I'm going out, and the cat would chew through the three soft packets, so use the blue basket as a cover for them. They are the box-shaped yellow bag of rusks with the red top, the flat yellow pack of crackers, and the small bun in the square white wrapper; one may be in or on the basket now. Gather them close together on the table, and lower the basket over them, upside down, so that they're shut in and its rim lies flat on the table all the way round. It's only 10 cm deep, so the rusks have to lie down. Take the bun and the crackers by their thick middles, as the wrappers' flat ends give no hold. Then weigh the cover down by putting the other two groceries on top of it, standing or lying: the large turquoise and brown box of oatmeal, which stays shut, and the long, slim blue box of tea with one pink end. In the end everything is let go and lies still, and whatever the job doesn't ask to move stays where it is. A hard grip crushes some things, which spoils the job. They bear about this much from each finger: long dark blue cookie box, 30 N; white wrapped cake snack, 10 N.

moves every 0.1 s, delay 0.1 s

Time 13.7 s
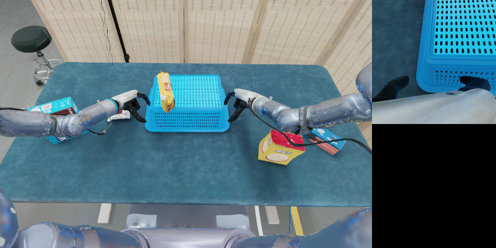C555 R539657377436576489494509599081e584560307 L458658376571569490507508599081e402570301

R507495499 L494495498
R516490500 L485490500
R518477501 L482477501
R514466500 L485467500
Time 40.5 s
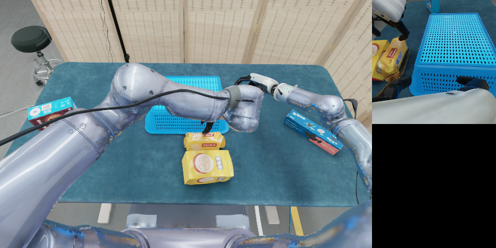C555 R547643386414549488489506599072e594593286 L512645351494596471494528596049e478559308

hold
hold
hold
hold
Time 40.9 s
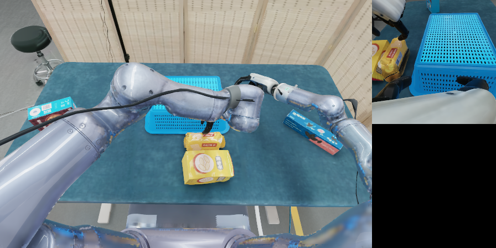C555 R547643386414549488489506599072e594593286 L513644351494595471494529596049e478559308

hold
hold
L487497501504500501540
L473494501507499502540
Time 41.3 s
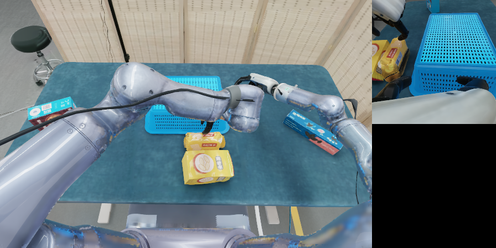C555 R547643386414549488489506599072e594593286 L512644351494596472494528596059e477558308

L462494505509498505527
L461495507511497505514
L462496507512498504508
L475497505507499503500
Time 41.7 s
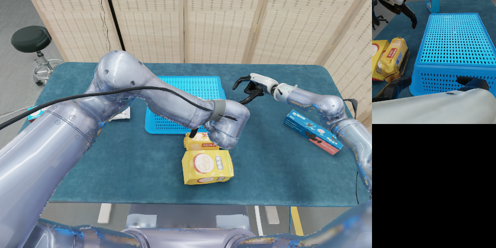C555 R547643386414549488489506599072e594593286 L497642352491599488490511599094e471556312

L476499507506499503500
L470500511509498502500
L462501511510497504500
L475500507506498503500
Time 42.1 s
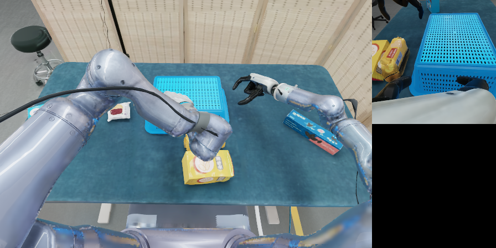C555 R547643386414549488489506599072e594593286 L486642356488599499487499599094e467557314

L476503507504499502500
L470504511506499501500
L463505513506498502500
L476503508504499501500
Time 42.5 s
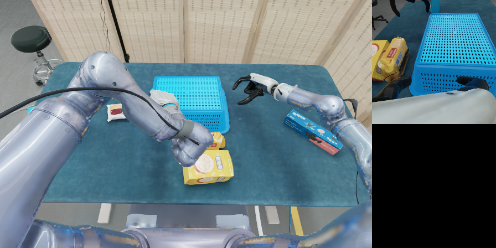C555 R547643386414549488489506599072e594593286 L476643359486599505485493599094e463559315

L477503508502499500500
L471505512502499500500
L464507514503498500500
L477505508
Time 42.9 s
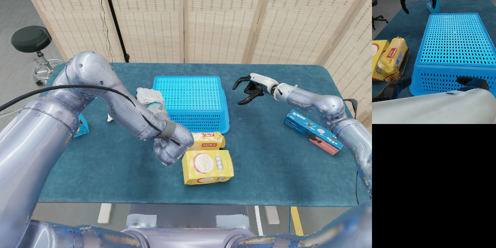C555 R547643386414549488489506599072e594593286 L464645365487599510483488598095e455560317

L478506509500499500500
L473507514499499498500
L466508516
L478505510
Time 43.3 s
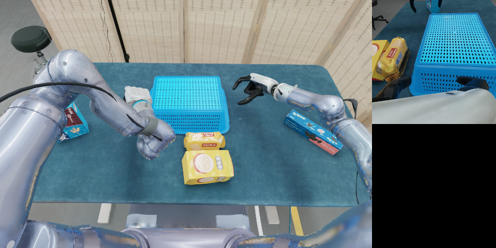C555 R547643386414549488489506599073e594593286 L453647370488599509482488598095e446559318

L479507510498500498500
L474508516497500497500
L466509518496498498500
L479507512497499499500
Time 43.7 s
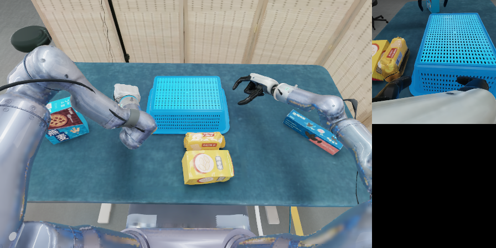C555 R547643386414549488489506599073e594593286 L445650374490599506482492598095e439558318

L480507513497499498500
L477510518495500497500
L471510520495499498500
L480508513497500498500
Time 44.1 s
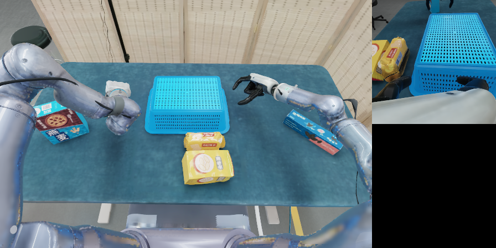C555 R547643386414549488489506599073e594593286 L436653381493600500481499598095e432557317

L486509510
L487509511
L488509509
L490508507
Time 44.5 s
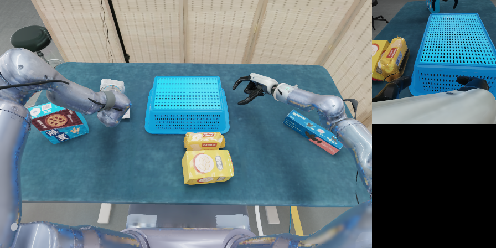C555 R547643386414549488489506599073e594593286 L430656386495600499481500598095e429559316

L492507506499500500500
L493505505
L494505504
L494505503e504502501
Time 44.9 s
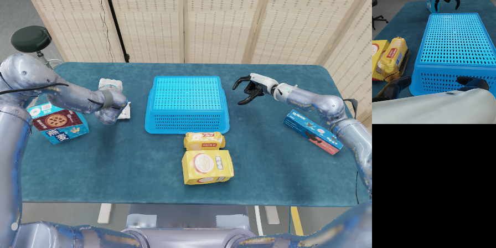C555 R547643386414549488489506599073e594593286 L428659389495600498481501598095e428561316

L495504503e504502501
L496503504
L497503503
L497503501
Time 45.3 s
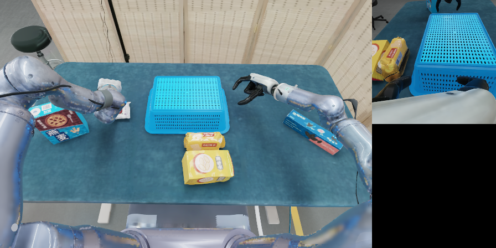C555 R547643386414549488489506599073e594593286 L426660390495600498481501598095e429562316

L498501500
L498501500
L498501499
L498501499
hold
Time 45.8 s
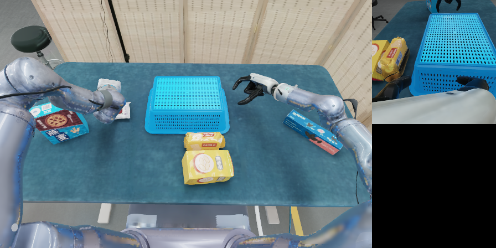C555 R547643386414549488489506599073e594593286 L426660390495600498481501598095e429563316

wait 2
L500507499499501500500
L501515497499502500500
L501523497
L501526498
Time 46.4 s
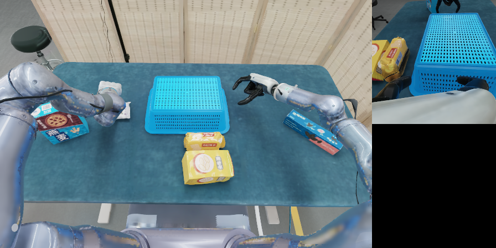C555 R547643386414549488489506599073e594593286 L426666390495600497483502598095e430567316

L500522499
L500517500
L500508500500500500495
L501502500500500499495
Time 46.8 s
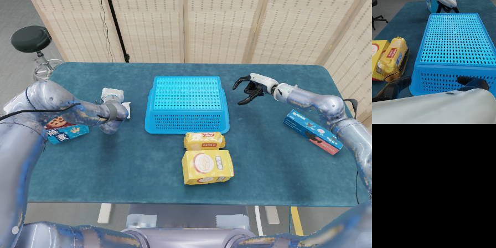C555 R547643386414549488489506599073e594593286 L426673389495600497483502598095e431574314

L500500501501500499491
L500500500500500500491
L500500500500500500491e504498502
L501500500500500500491
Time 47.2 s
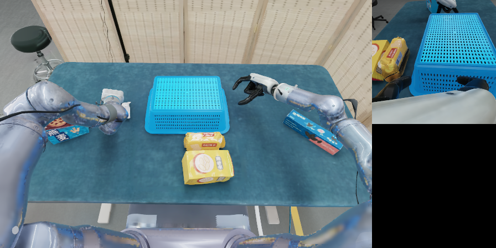C555 R547643386414549488489506599073e594593286 L425673389495600497483502598085e431574314

L501500500500501501491
L501500500500500500491
L500500500500500499491
L500500500500500500495
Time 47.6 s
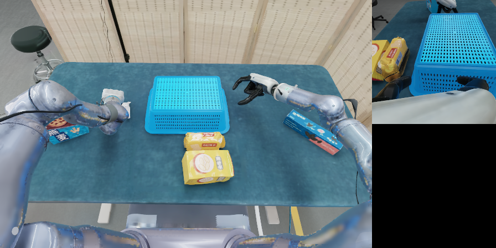C555 R547643386414549488489506599073e594593286 L426673389495600497483502599068e432574315

hold
hold
hold
hold
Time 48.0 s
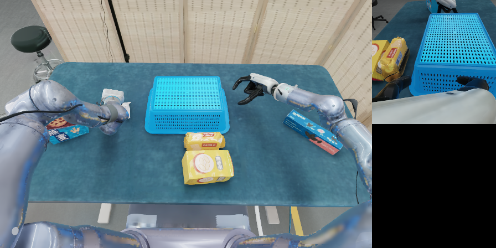C555 R547643386414549488489506599073e594593286 L426673389495600497483502599065e432573315

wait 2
L500495500
L500490500
L499483501
L500479501
L500469501
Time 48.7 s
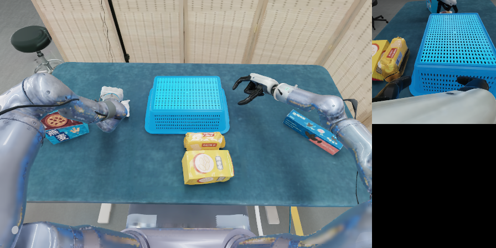C555 R547643386414549488489506599073e594593286 L426667389495600497483502599065e431567316

L500462501
L499475502
L500493501
L501502498
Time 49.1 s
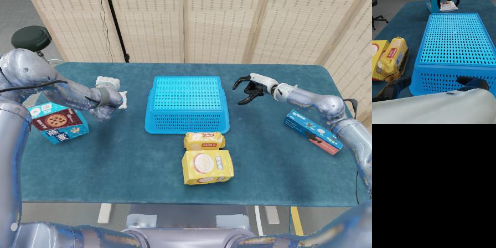C555 R547643386414549488489506599073e594593286 L425657390494600498483501599065e429559316

hold
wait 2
L508498488
L515496476
L520495472
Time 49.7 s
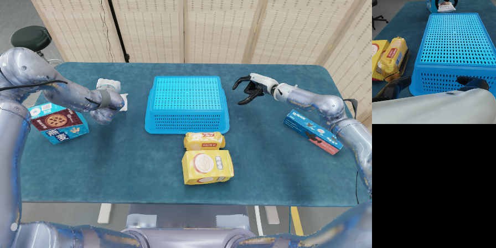C555 R547643386414549488489506599073e594593286 L428658386495600497483502598065e429558317

L519495473
L520496473
L512497484
L514498483
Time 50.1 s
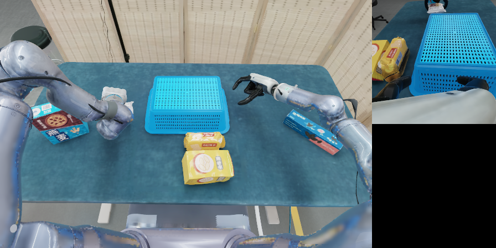C555 R547643386414549488489506599073e594593286 L436657374495600497483503599065e432556317

L518496477500499500500
L524498471
L514497483
L515498483499501501500
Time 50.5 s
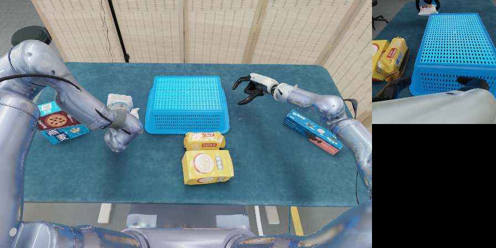C555 R547643386414549488489506599073e594593286 L443656364495600496483503598065e437556318

L520496479
L527497474499502500500
L516497484
L517499485501502500500
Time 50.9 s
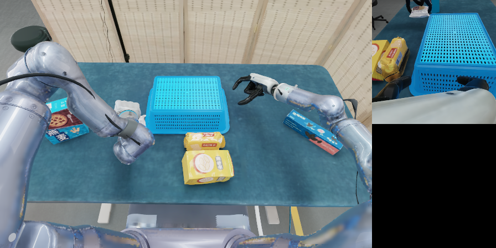C555 R547643386414549488489506599073e594593286 L450655357494600495484504599065e442557318

L524500482501503500500
L531502477500504500500
L518500487
L519504488500503500500
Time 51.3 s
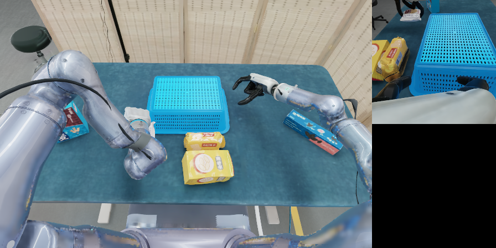C555 R547643386414549488489506599073e594593286 L459655349494600496488503599065e449561318

L525507486500504500500
L532511483500505499500
L519506491
L518509491501503500500
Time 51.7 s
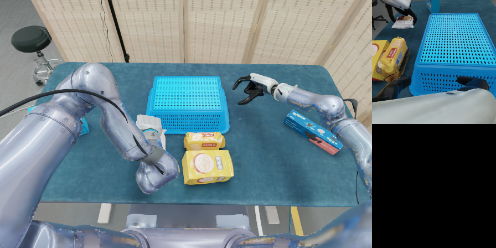C555 R547643386414549488489506599073e594593286 L470658343494600496494504600064e458567315

L523514489502504500500
L529519485501505499500
L518510492501503499500
L511513495
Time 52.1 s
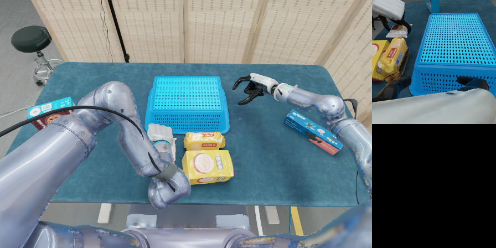C555 R547643386414549488489506599073e594593286 L477664339494600497498503600064e464573312

L510520497501501500500
L507521496
L502516499
L500508501500500500523
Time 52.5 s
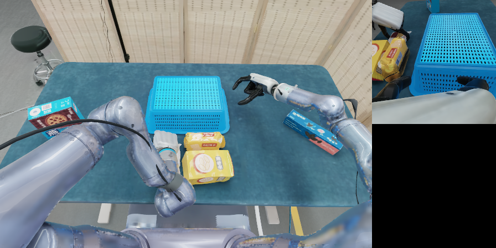C555 R547643386414549488489506599073e594593286 L481671337494600498500502600064e467578310

L500503500500500500523
L499500501500500500510
hold
hold
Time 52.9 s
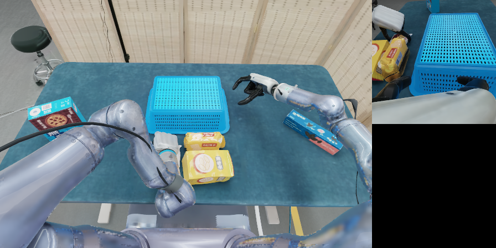C555 R547643386414549488489506599073e594593286 L481672337494600498500502600077e467579309

hold
L500492501
L500485500
L501468501
L502455501
L502469503
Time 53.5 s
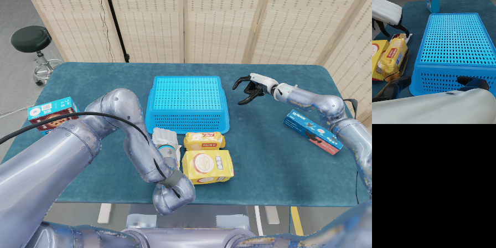C555 R547643386414549488489506599073e594593286 L480663337494600497500503600077e466574311

L501491502
hold
hold
hold
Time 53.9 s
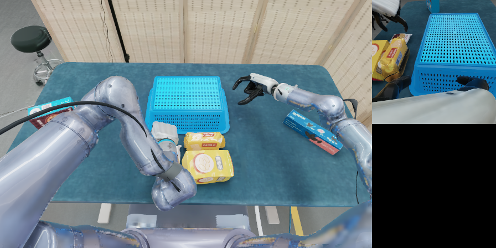C555 R547643386414549488489506599073e594593286 L481658337495600498500502600077e464568313

hold
L495492505496501497500
L491485511492502495500
L485479517488501492500
L484476517485501488500
L482474520486500486500
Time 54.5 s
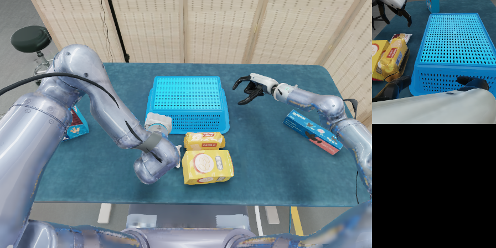C555 R547643386414549488489506599073e594593286 L476651343504598481504519598077e446552316

L482475521486499486500
L481478522487498484500
L481478525489496482500
L480482526491494482500
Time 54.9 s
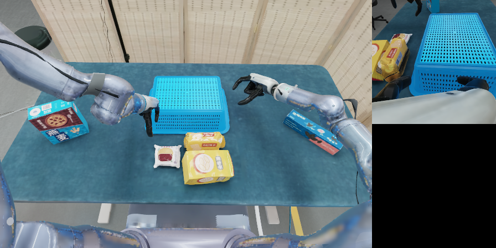C555 R547643386414549488489506599073e594593286 L469642351521591465509534594077e424537312

L482485528494493481500
L489493516497496488500
L489497517499495488500
L487499523499495484500
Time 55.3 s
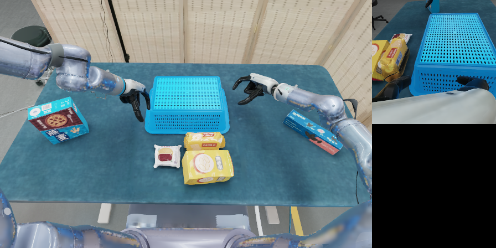C555 R547643386414549488489506599073e594593286 L463637360542582460511539592077e414533306

L480504528502493482500
L486507525504493481500e471536493
L488511521506494482500
L489510522508494482500
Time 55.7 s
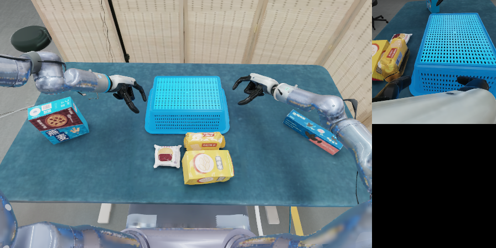C555 R547643386414549488489506599073e594593286 L457639371564570468513532594077e406543304

L490509520509495483500
L491508516508496486500
L495505512506497489500
L496503510505499493500
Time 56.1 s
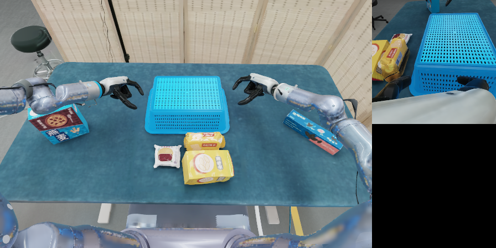C555 R547643386414549488489506599073e594593286 L453643380581556481512517598077e399561300

L497501510505499494500
L497501507504499495500
L497502506503499496500
L498501506503499497500
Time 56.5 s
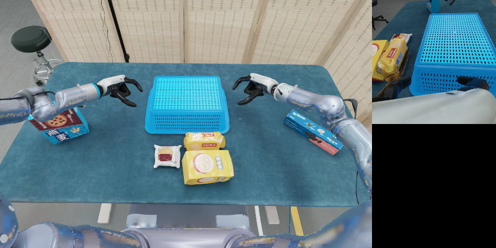C555 R547643386414549488489506599073e594593286 L452643383584551485512511599077e400567299

L497502505502499497500
L497501505502499496500
L498501504502500497500
hold
